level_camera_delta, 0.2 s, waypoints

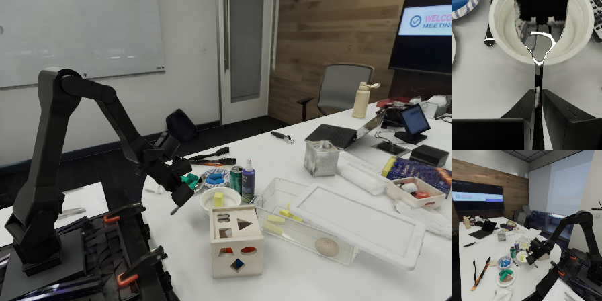R -145 505 687, 45 84 31, 55 1 -83, 5. Camera 630, -1 44 90, 100 2 0

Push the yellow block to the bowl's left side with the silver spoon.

R491509498496499505495
